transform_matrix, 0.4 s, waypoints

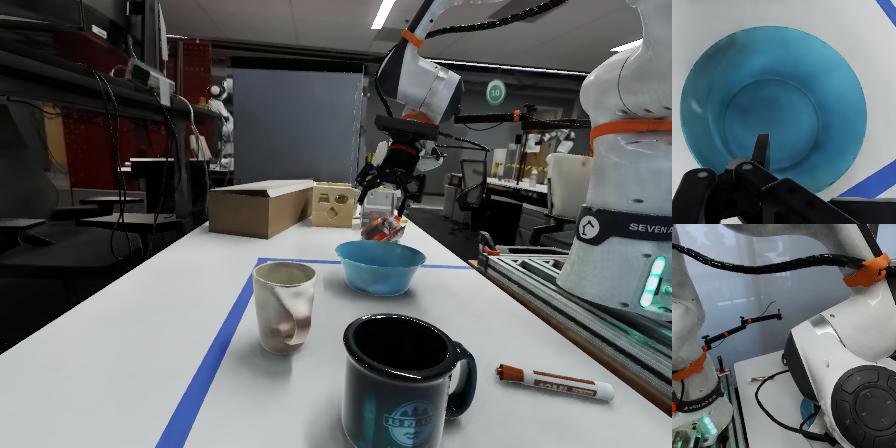R 348 -211 143, 42 47 -78, 84 -52 14, 89. Camera 500 466 258, -9 -97 -22, -100 8 6
matrix: 0.339 0.844 0.417 0.348 0.713 -0.519 0.472 -0.211 0.614 0.137 -0.777 0.143; gripper: 0.089

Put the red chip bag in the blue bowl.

matrix: 0.388 0.601 0.698 0.296 0.826 -0.563 0.026 -0.310 0.409 0.567 -0.715 0.132
